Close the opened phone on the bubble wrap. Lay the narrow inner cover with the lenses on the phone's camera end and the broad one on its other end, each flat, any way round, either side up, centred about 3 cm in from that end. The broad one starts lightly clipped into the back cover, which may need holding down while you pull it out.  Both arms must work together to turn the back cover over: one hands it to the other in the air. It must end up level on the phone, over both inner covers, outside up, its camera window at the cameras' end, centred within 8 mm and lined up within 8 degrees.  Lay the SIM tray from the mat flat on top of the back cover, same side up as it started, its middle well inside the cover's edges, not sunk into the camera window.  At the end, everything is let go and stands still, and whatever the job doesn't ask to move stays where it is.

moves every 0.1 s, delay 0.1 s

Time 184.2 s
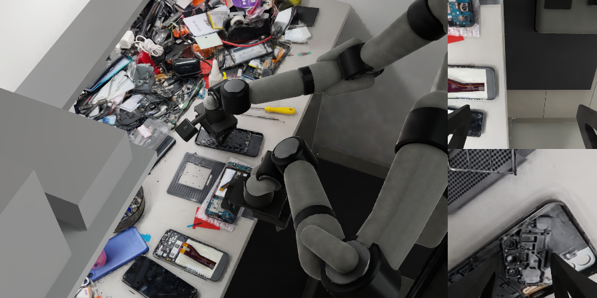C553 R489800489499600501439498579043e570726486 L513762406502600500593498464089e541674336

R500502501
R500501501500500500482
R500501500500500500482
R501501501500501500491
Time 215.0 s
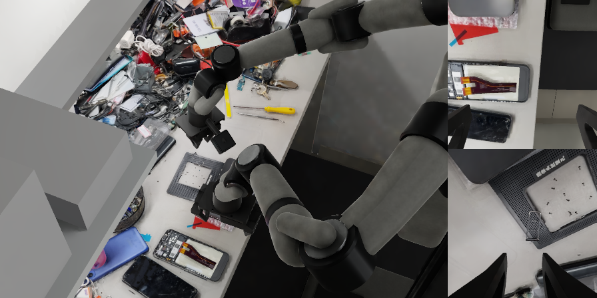C553 R479788472497600500422498437029e563704492 L497769404499600500593500464088e535674343

R502519493 L502494484
R501509495 L503497494
R500503495 L503499499
R500501495 L503500501
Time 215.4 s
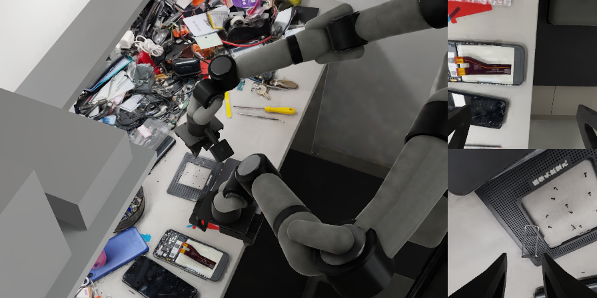C553 R479792471498600500422498437029e561706489 L496768400499600499594500465088e538671340

R501502496 L503500501
R501502497 L503500501
R501502497 L503500501
R501502497 L502500501
R501502498
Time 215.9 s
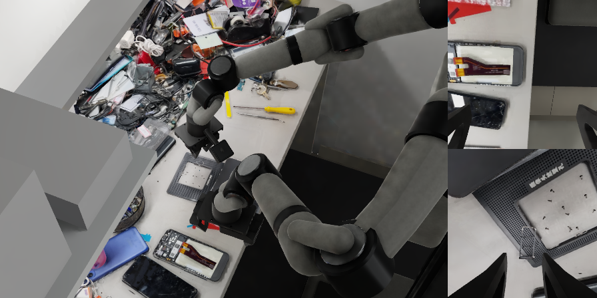C553 R479792471498600499422498437029e561706489 L497768400500600500594500465088e539670340

hold
hold
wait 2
R499505500500501500500
R498510500500503500500
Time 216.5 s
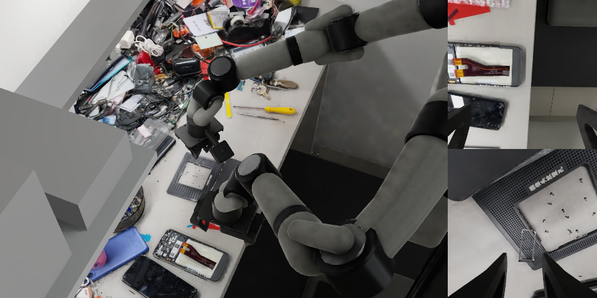C553 R479793471498600499422498438029e560707487 L497768401500600500594500465088e539670340

R499513498500503499500
R498514497500503499500
R498511497500503500500
R499509496499503500500
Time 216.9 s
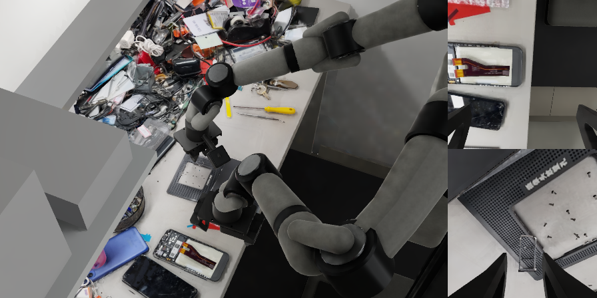C553 R479798471499600500419499441029e558708484 L497768401500600500594500465088e539670340

R500507499
R500505501
R500502500
R501502500
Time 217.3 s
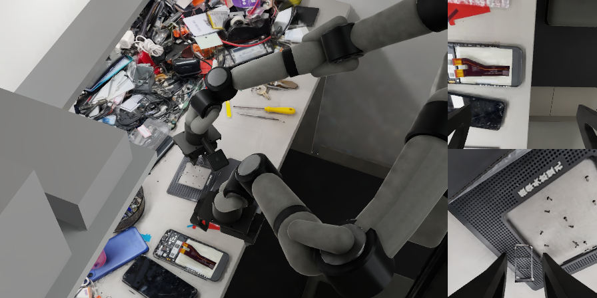C553 R478800471499600499418498443030e558709482 L497768401500600500594500465088e539670340

R501502500500500500480
R501502500500500500480
R502502501501500500491
R502502501
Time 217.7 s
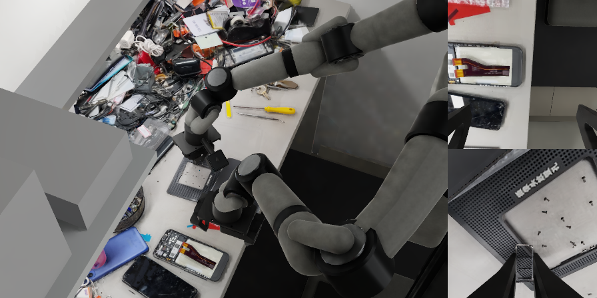C553 R478800470498600499418498443013e558709482 L497768401500600500594500465088e539670340

R502502501
R502502500
R501492500500500500506
R501483500
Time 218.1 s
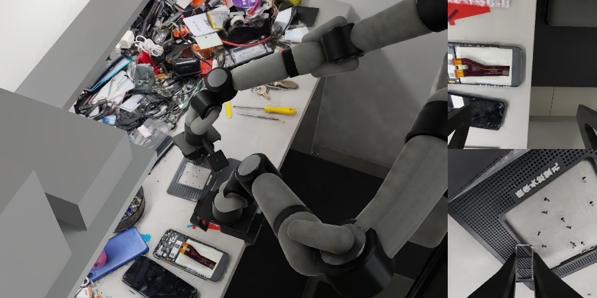C553 R479800470498600499418498443013e559708484 L497768401500600500594500465088e539670340

R504470499
R504460499
R512471490
R522487485
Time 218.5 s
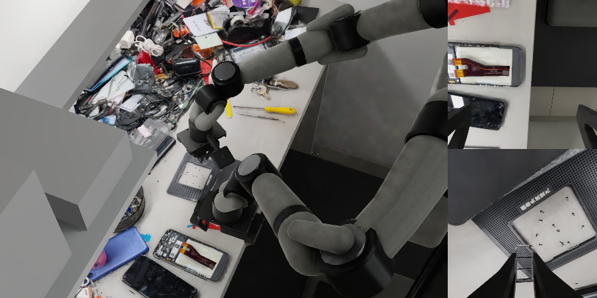C553 R482789465498600499418497443013e564708492 L497768401500600500594500465089e539670340

R530499478e520508518
R530501478e518510514
R527502479
R525502481
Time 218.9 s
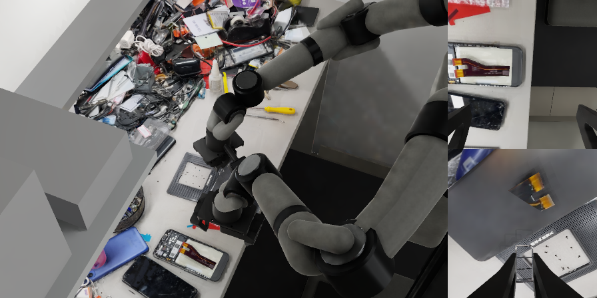C553 R494789455498600498418498443013e570709498 L497768401500600500594500465089e539670340

R516499487
R510499493
R503498500
R501499502
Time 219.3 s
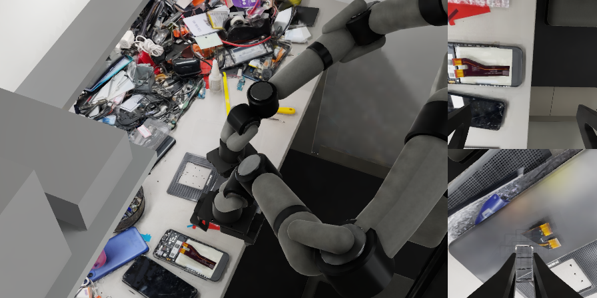C553 R500789450498600498418498443013e573710500 L497768401500600500594500465089e539670340

R499499503
R499498502
R499498502
R499498502
R499498502
R499498502
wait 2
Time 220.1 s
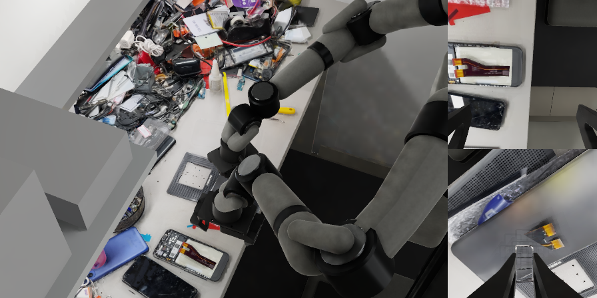C553 R500789450499600499418498443013e573710500 L497768401500600500594500465089e539670340

hold
R500503500
R500506500
R500508500
R500510499
R501509498
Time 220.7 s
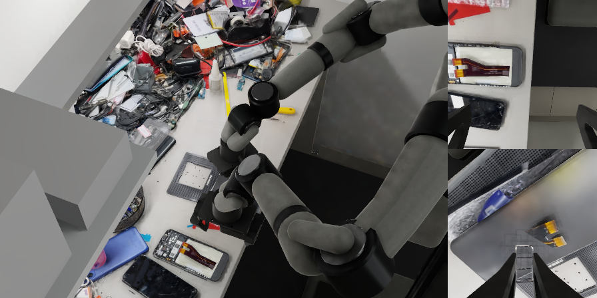C553 R499791452498600500418499443013e573710500 L497768401500600500594500465089e539670340

R500507495
R499504495
R500502496
R500502497499499500515
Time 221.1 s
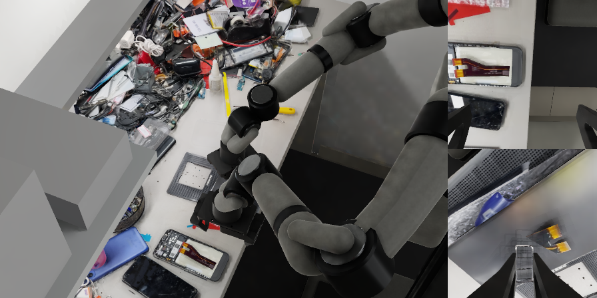C553 R499792452498600500417499444013e573711499 L497768401500600500594500465089e539670340

R500502497499499500515
R500501498499500500509
R500501498
hold
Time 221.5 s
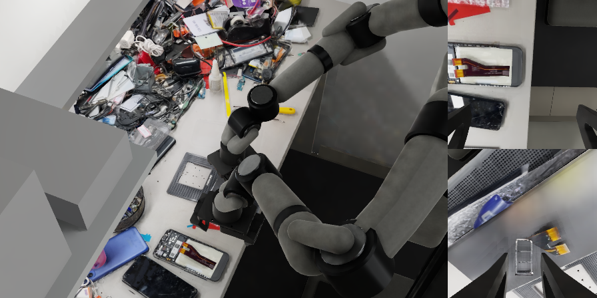C553 R499793451498600499418498443027e573712499 L497768401500600500594500465089e539670340

hold
R500491500
R501482501
R502472506
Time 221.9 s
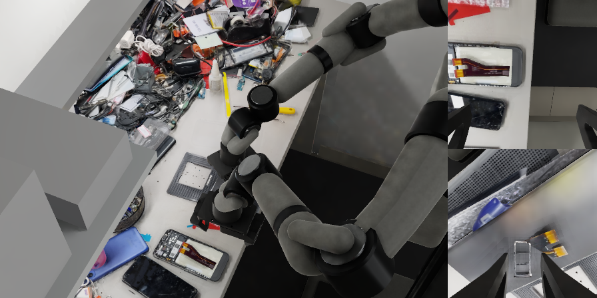C553 R500791449499600498418498442027e573710500 L497768401500600500594500465089e539670340

R501466515
R503469523
R504472526
R504480522
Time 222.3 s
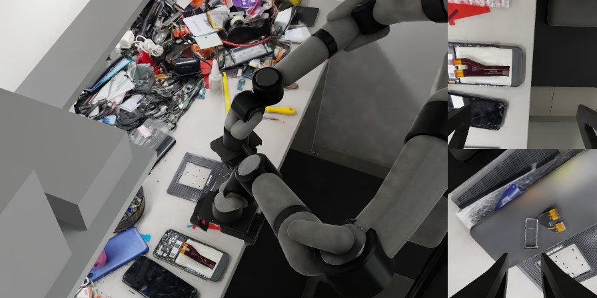C553 R502780455499600498418498442027e575705505 L497768401500600500594500465089e539670340

R503486516e504481509
R502491507e501486504
R499494504
R499497502
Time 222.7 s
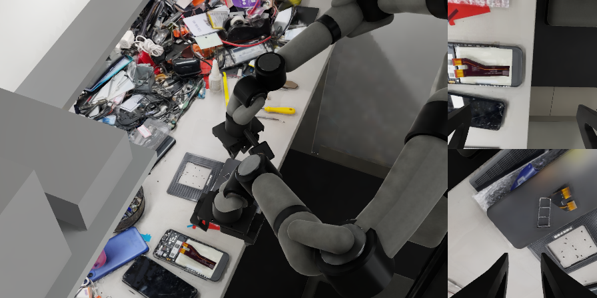C553 R502776459499600499418498443027e577700507 L497768401500600500594500465089e539670340

R500498502
R500498502
R500498502
R500498501
R499498501
hold
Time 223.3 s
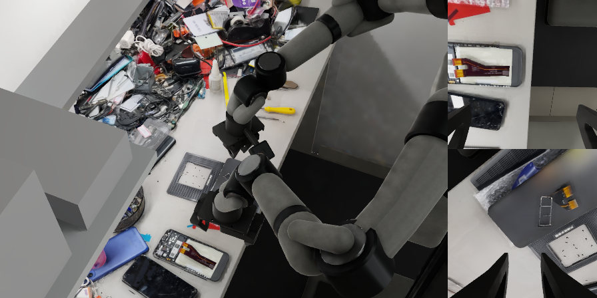C553 R502776459499600499418498443027e577700508 L497768401500600500594500465089e539670340

hold
hold
hold
hold
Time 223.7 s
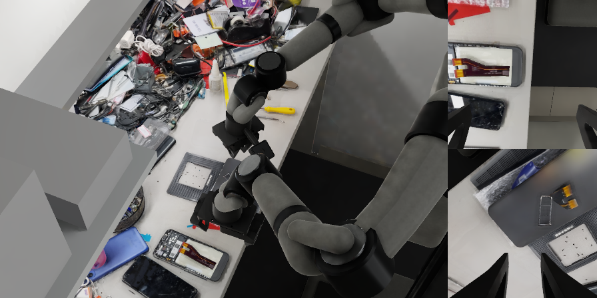C553 R502776459499600499418498443027e577700508 L497768401500600500594500465089e539670340

hold
hold
hold
hold
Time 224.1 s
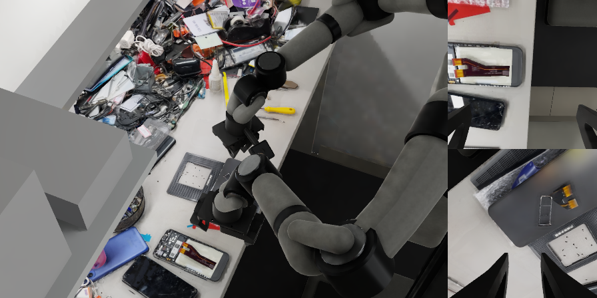C553 R502776459499600499418498443027e577700508 L497768401500600500594500465089e539670340

hold
hold
hold
hold
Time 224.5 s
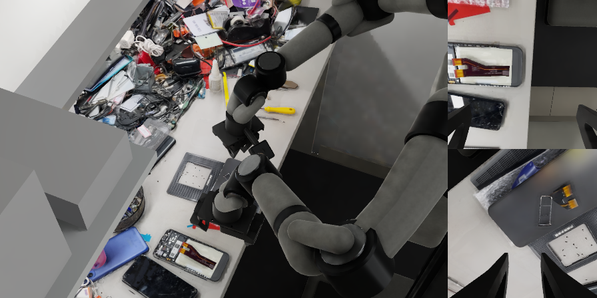C553 R502776459499600499418498443027e577700508 L497768401500600500594500465089e539670340

done
